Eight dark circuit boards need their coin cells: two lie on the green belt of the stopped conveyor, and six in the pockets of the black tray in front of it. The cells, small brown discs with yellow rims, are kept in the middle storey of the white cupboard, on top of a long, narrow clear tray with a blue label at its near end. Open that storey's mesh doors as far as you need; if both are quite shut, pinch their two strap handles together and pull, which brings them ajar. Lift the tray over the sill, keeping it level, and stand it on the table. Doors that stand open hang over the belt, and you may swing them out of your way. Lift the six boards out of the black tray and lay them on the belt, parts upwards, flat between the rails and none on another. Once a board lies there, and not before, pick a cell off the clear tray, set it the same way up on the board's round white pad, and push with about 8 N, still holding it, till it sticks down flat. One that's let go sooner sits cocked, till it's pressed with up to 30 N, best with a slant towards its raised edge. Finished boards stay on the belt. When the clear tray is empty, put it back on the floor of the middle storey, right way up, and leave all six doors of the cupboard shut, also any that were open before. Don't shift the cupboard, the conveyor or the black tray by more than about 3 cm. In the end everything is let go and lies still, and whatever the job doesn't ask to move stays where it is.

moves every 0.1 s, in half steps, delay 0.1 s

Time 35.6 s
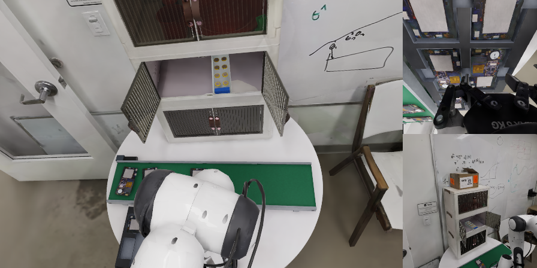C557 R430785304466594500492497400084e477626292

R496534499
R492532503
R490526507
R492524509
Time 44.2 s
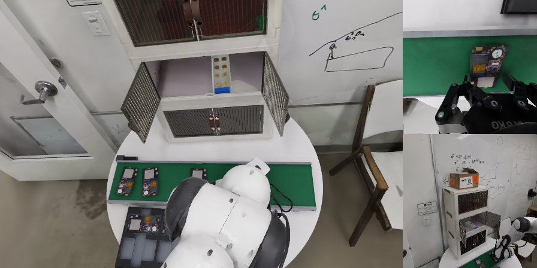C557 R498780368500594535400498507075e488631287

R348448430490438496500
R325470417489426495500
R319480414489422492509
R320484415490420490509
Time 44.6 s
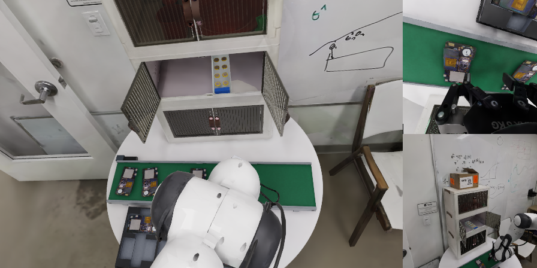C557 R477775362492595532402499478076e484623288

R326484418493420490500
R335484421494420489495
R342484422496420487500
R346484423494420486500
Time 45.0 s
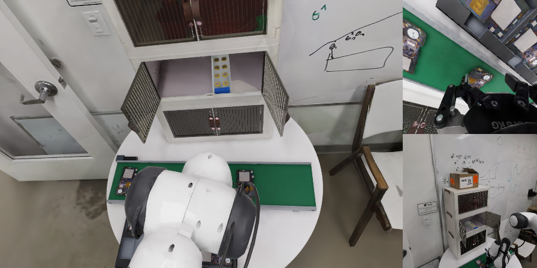C557 R449776352483596524418500442081e474620291

R346484426494420486500
R347484428494420486500
R352486426493418485505
R353488427493418485505
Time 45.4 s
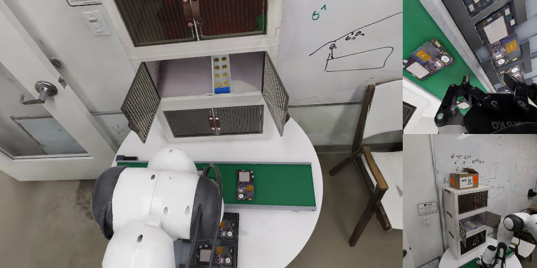C557 R422776343479597515447501415079e460619295

R359496433493422485500
R366504440494426486500
R413526463497446489500
R453548482497466492500
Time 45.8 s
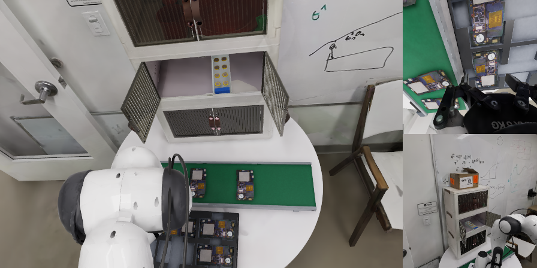C557 R399777333480598504481500402084e448618296

R489556495500482494500
R507558501499490496500
R513544504500492497500
R506526506501494499500
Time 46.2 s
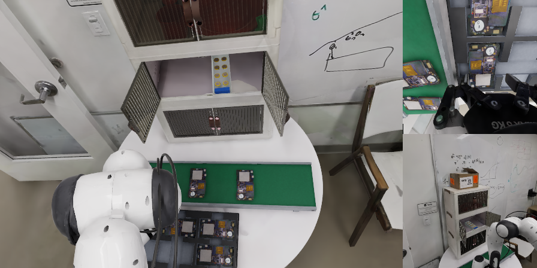C557 R395783330482598501490499401084e443623297

R502512507501494499500
R500502506501494499500
R500500506501494499500
R500500503501494499500
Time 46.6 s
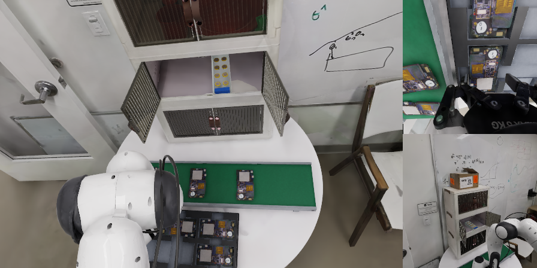C557 R395785331482598501490499400084e443625298

hold
hold
hold
hold
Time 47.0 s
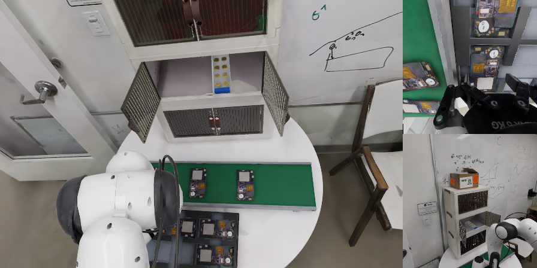C557 R395785331482598501492500400084e443625298

hold
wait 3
R501508499
R503516497
R503524497
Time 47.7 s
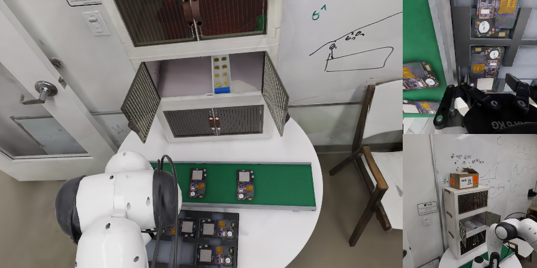C557 R395785331483598501493500400084e442625298

R500528497
R499524499
R496516501
R494510503
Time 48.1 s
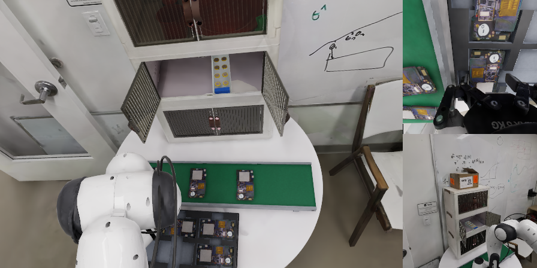C557 R396788330484599501493499400084e441627298

R494504503
R494502503
R496502501
R496502501
R497502500
hold
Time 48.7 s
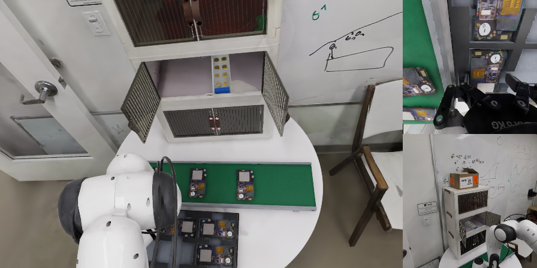C557 R396789331483599501493500400084e441628298

hold
hold
hold
hold
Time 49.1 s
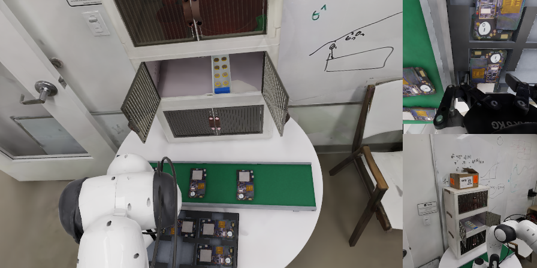C557 R396789331483598501493500400084e441629298

hold
R500500500500500500460
R500500500500500500460
R500500500500500500460
R500500500500500500470
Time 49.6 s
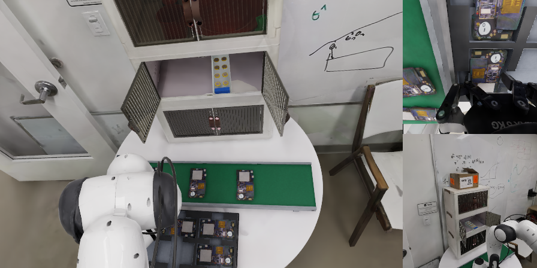C557 R396789331482598501492500400070e441629298

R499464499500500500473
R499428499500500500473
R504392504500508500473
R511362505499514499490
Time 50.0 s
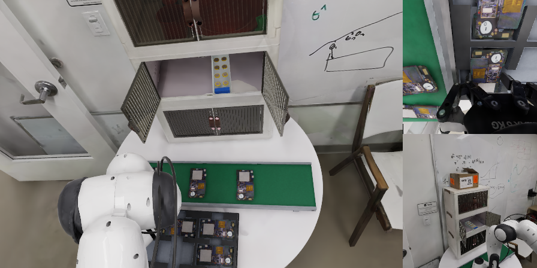C557 R395787332482598502492501400068e442627298

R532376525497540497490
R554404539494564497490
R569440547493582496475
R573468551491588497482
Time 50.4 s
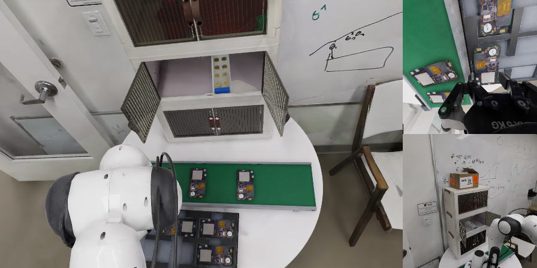C557 R398773340482598508472502404055e444616295

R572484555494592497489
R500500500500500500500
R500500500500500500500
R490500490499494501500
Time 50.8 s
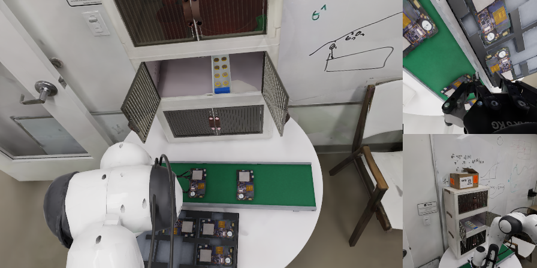C557 R406772347485598511446501416040e445614294

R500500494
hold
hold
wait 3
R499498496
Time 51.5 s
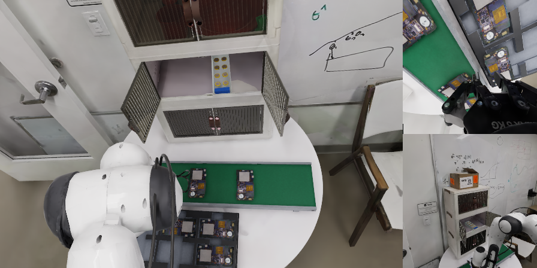C557 R405772346485598511447501415040e445614294

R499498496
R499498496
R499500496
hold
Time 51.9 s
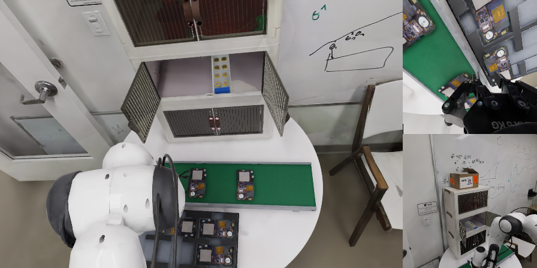C557 R405772346484598511446500416040e446614294

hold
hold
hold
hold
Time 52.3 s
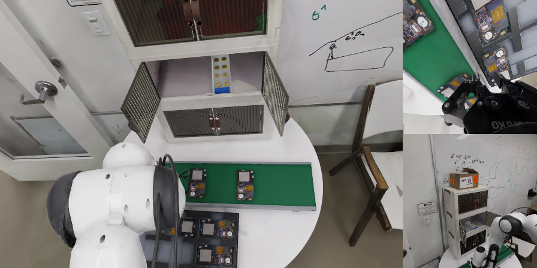C557 R405772346484598510446500416040e446614295

hold
hold
R487504487500482497514
R471508475500466497514
R460514464500452497524
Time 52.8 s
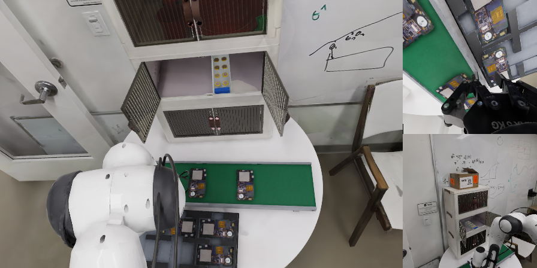C557 R404772345484598509449500414048e446614295

R453518460499444499515
R455526460499444499527
R457530464500446500519
R469542478501458501511
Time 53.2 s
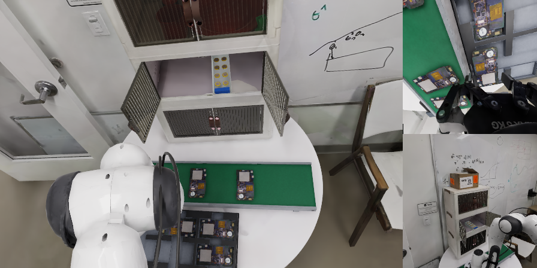C557 R398774338484599504472499404075e445616295

R477552489501468501500
R487554499501480501500
R492552506503486500500
R493538510503490500500
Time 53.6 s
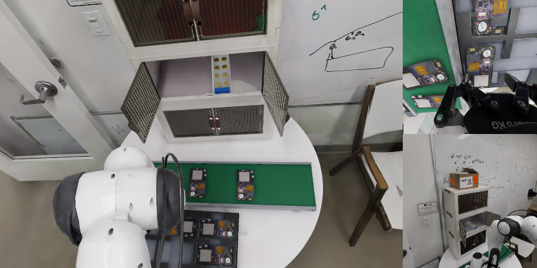C557 R395779334483599501485498401081e445620296

R496526513503492500500
R497516514504492499500
R499510513504494499500
R499508510504494499500
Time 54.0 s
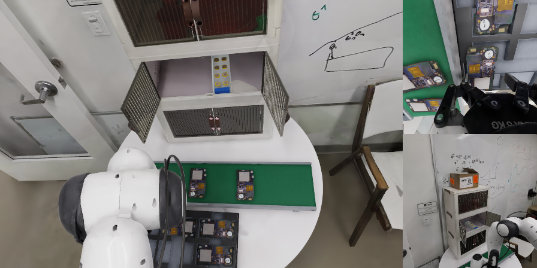C557 R394782334483598500486498401081e445623297

R500508508504494499500
R500508506
R499506504
R499504504
